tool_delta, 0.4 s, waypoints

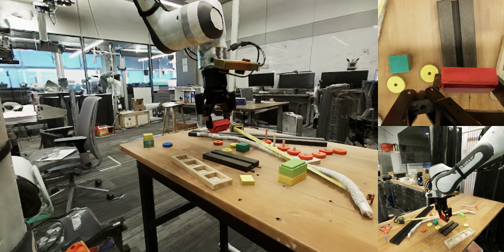R 86 124 608, 9 99 -12, -81 0 -59, 64. Camera 227, -1 20 98, 100 3 0

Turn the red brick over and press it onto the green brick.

R625487516500438501459
